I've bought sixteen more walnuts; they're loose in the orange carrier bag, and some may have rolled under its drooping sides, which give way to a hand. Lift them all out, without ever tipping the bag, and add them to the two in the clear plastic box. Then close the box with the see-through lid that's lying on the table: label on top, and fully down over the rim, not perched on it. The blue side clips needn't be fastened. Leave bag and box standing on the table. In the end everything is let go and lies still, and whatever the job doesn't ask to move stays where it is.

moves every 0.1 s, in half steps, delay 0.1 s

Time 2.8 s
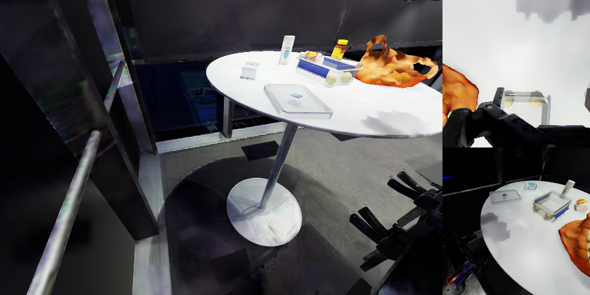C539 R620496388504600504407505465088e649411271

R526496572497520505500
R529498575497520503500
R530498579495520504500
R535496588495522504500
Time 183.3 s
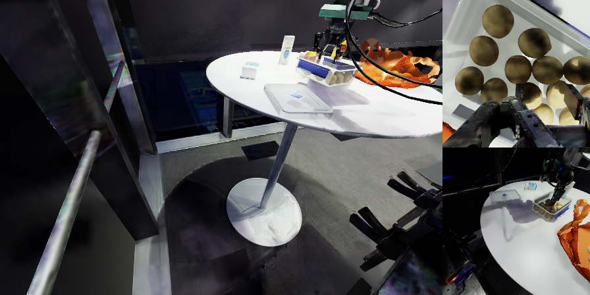C539 R606543438499600500421500562050e630447324

hold
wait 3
R501462498
R502422499
R504380501501508498500
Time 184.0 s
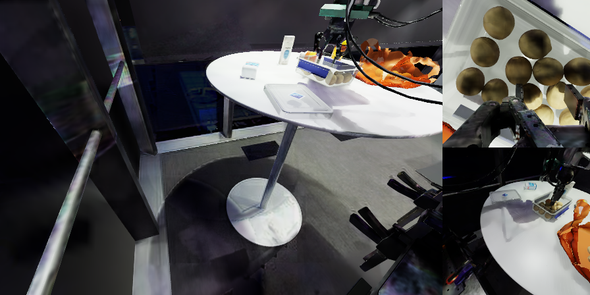C539 R606542438500600499421500562050e630447323

R507352504503516497500
R530350504505526496500
R549360505505536495500
R571400503504538493500
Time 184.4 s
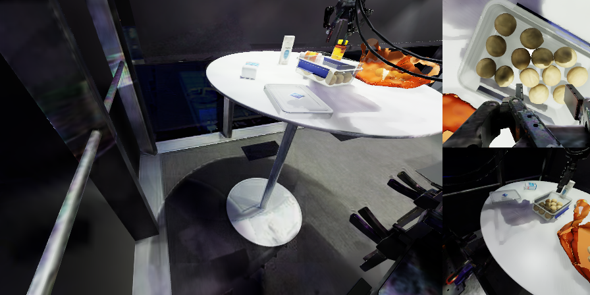C539 R608521437500600501426499567050e631441320

R584436503504538493500
R588462504504536493500
R594486501505538495500
R596498496505538495500
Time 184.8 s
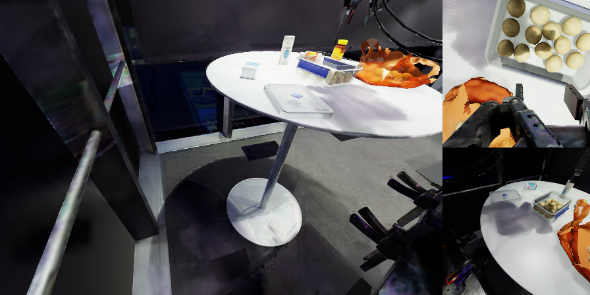C539 R620509437503600502438500579050e634436316

R592502495505538496500
R591502497507538496500
R591502499509538495500
R584502501509536495500
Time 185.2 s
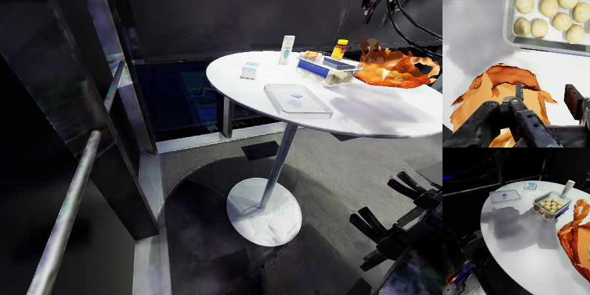C539 R635509435506600502454501589050e637434314

R584502501509536495500
R585502501509538495500
R580502502509536495500
R584502503511536495500
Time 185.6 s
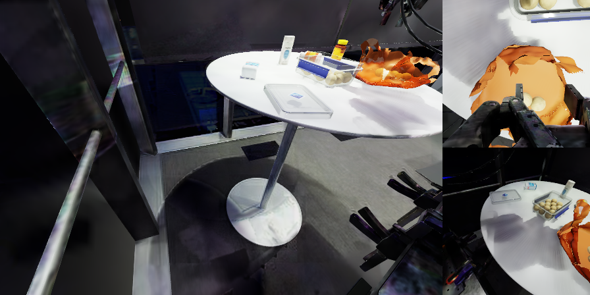C539 R648509434508600502470500595050e640431313

R587502505511536495500
R583502506511534495500
R585508505509534495500
R587514507509536495500
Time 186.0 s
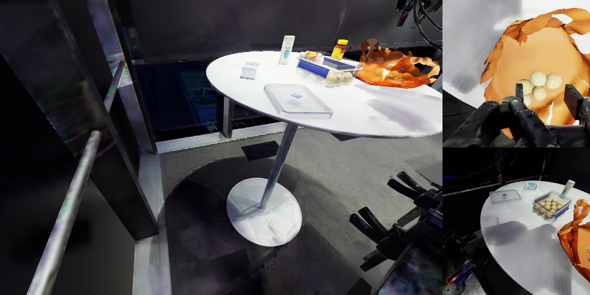C539 R661509433511599503487499599050e642430312

R588520509509536493500
R584536512510534493500
R579550515510534493500
R573564517510532493500
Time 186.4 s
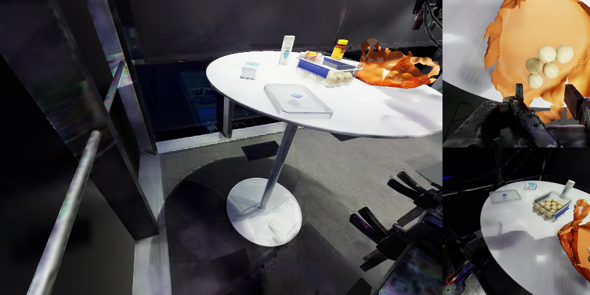C539 R675512431513599503504497600050e645430312

R562578520509532493500
R553590525509530493500
R543596527509528493500
R533602530509524495500
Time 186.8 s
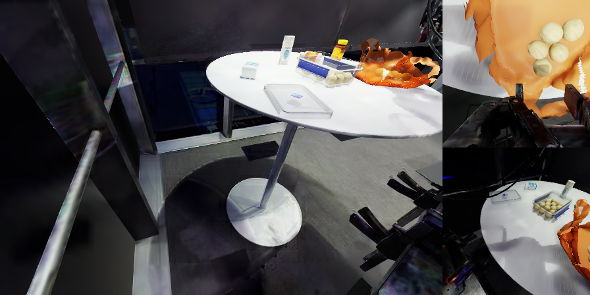C539 R684522430516599502519495598050e646432314

R526604532508518498500
R519600532508514498500
R513578532508510500500
R509568531508508500500
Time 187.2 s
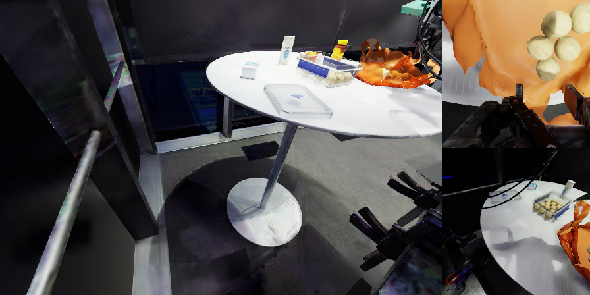C539 R688536430519598501526494596050e645436318

R507558531507506502500
R504552530507504502500
R504548530507504504500
R502544531507504504500
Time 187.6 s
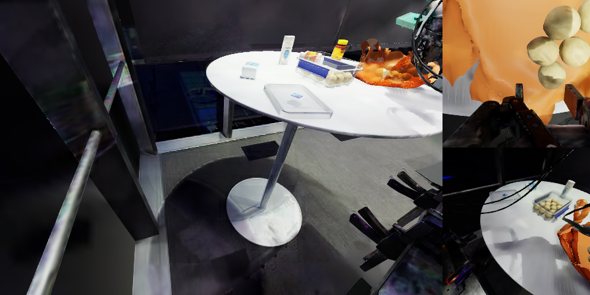C539 R690543431520598501528493596050e645439321

R500538529507502504500
R498536530507502504500
R498534530507500504500
R496534530507500504500
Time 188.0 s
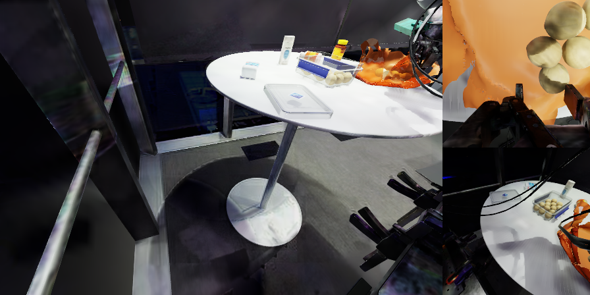C539 R691547431520598501529493596050e645441323

R498534530507500504500
R495532526507500504500
R494528524505500505500
R492526523505500505500
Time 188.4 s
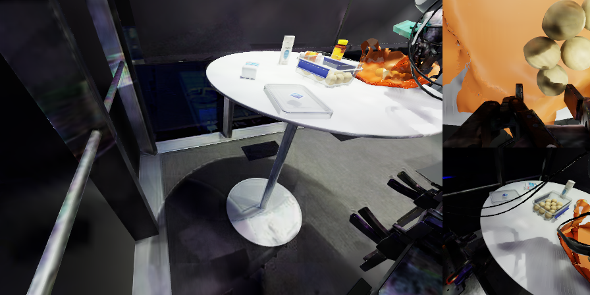C539 R692548432521598502528492596050e645442323

R491526521505500505500
R492524523505500505500
R491524521505500505500
R495522518
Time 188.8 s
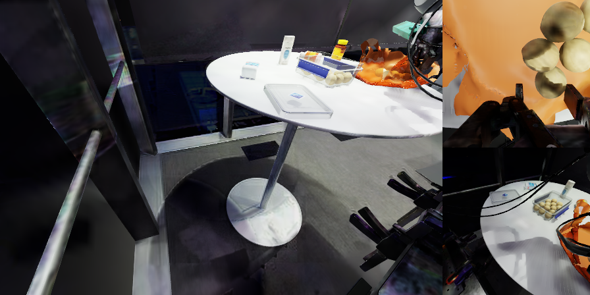C539 R691549432520598503529492595050e645442324

R499512517
R502500514
R501492512
R500490508
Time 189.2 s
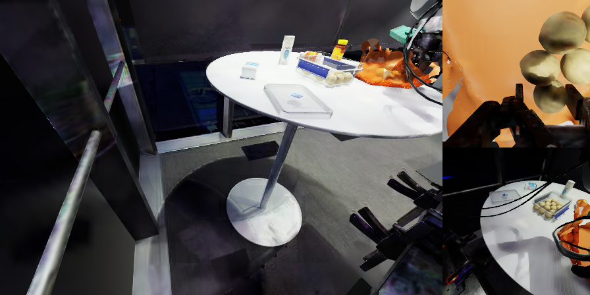C539 R691552434519598504529490595050e646444325

R499492504
hold
hold
R499502496
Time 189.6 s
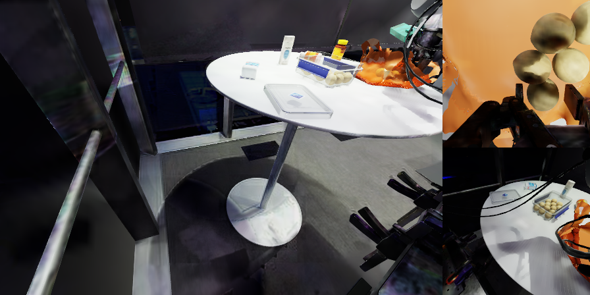C539 R691551435519598505529490595050e646444325

R498502494
R499502496
R499500496
R499500496
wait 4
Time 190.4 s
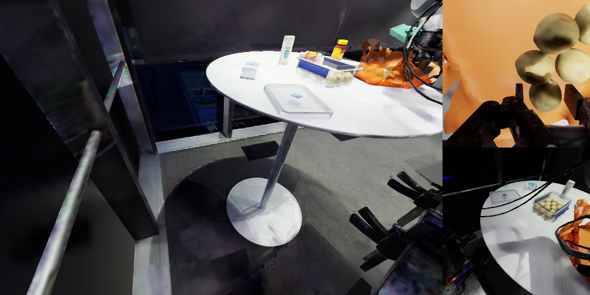C539 R691552435519598504529490595050e646444325

R500498500500500500460
R500498500500500500460
R500498500500500500460
R502500499500500500464
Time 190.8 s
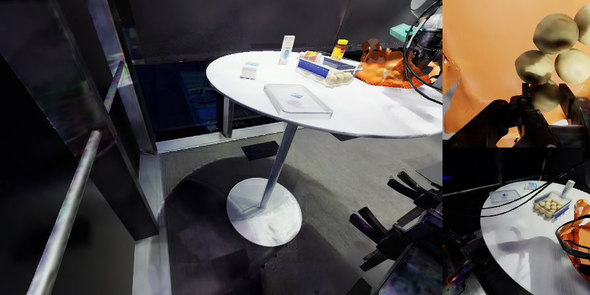C539 R691551435519598504529490595035e646444325

R501500498500500500466
R501500498500500500466
R501500498500502500466
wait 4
R493458498
R486418496
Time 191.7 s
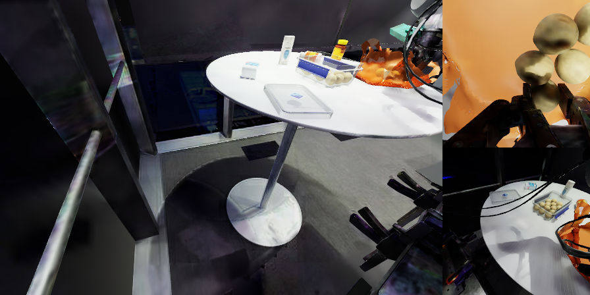C539 R691551435518598504529490595034e646443325

R476372494498496501490
R468342490498490501490
R454332486496482501490
R448336479496478501490
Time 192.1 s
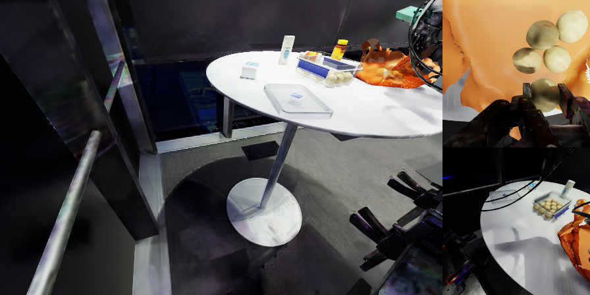C539 R687536435516599504527491596034e646439321

R427358477496474501490
R409380478496470499490
R399418481496472499490
R398450485496472499490
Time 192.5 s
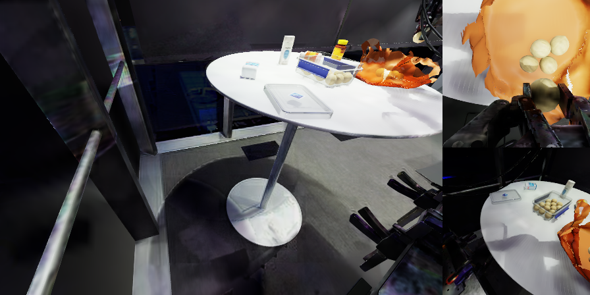C539 R676515434511599505516493598034e645432314

R405470487495474497490
R439484488495482495490
R439490490497482497490
R435492491497480497490
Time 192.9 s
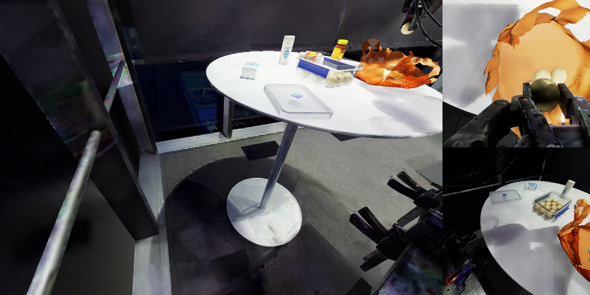C539 R660510432508600504505495600034e642429311

R422492489498478499490
R437490489497482497490
R431490490498482499490
R428490489498480499490
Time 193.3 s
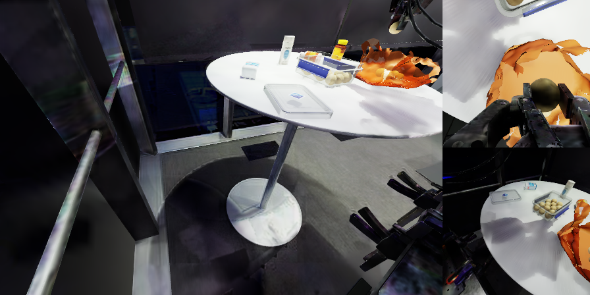C539 R649510432507600503497497600034e640429310

R418490490498478499490
R435490491498484499490
R429490493499484498490
R426492494498482501490
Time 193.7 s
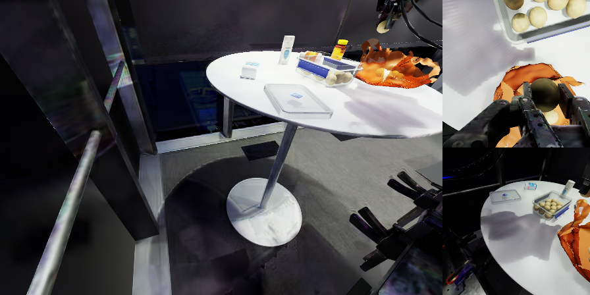C539 R638510431505600502488498599034e638429310

R415494493498480501490
R432494496498484501490
R429500497500484500490
R425506500498484501490
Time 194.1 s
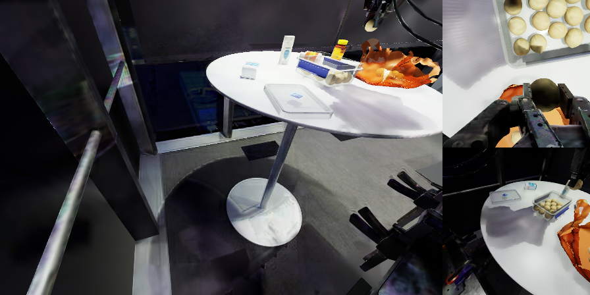C539 R626509429503600502480499598034e636429309

R415512499498482501490
R430512503498486501490
R435532506500486500490
R438548507498486501490
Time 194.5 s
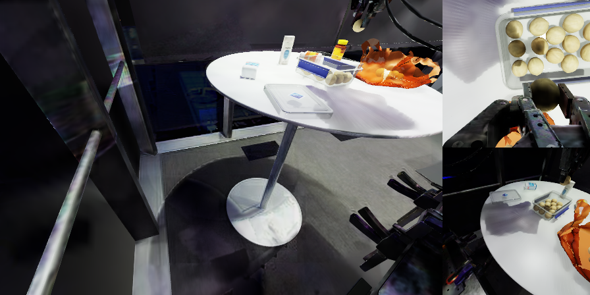C539 R615510428502600501472500596034e633430309

R434564508499484502490
R449554512501488502490
R463566517504492501490
R474576520504492501490
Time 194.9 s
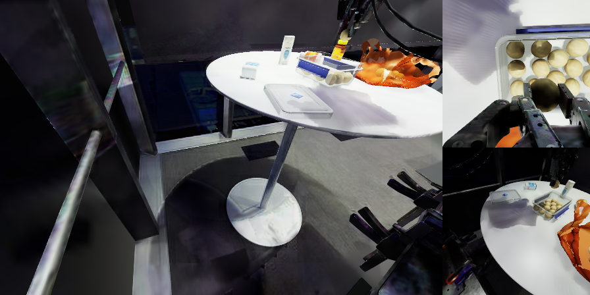C539 R607518426501600498466502594034e631433311

R480586516504494501490
R485576513504494501490
R488572510504496501490
R492560508504498501490
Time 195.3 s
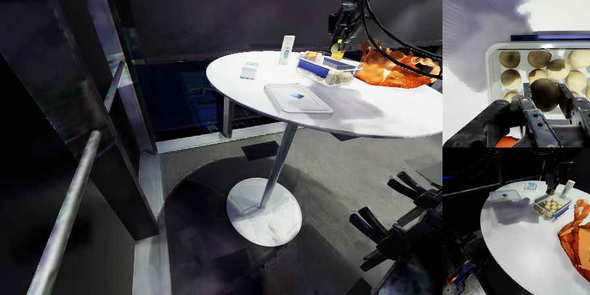C539 R605528428501600497464503593034e629436314

R493554506
R493548506506498500490
R493542506507498502490
R493534504505498503490
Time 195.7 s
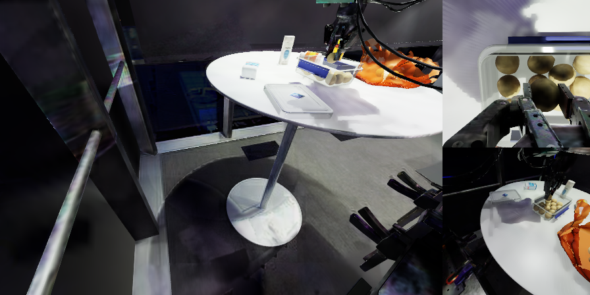C539 R604535428501600498463503593034e628438316

R493530504
R493526504
R493528506
R495528505
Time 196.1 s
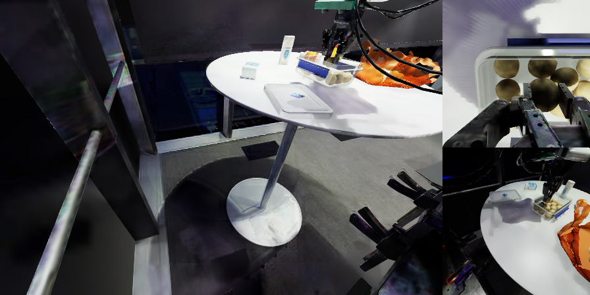C539 R604539428500600497463503593034e628439316

R495524505
R495518505
R493512506
R493510506
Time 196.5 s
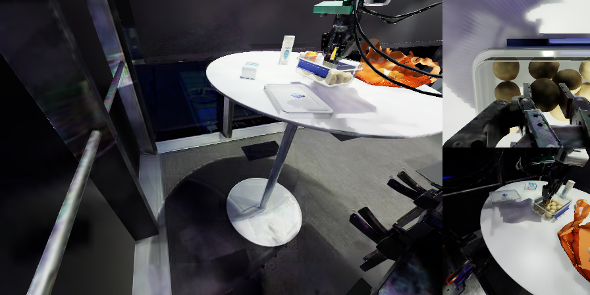C539 R604541428500600498463502593034e627440317

R495508504
R499506502
hold
hold
